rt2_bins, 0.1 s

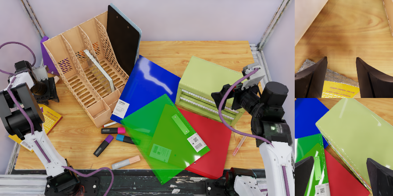R 284 -253 269, 86 42 -31, 40 -91 -12, 91. L 380 465 25, 37 -9 -92, 16 -98 15, 48. Camera -167 7 972, 51 1 -86, 2 -100 -1

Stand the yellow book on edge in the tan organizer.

0 128 128 128 128 128 128 0 123 131 127 131 130 128 121
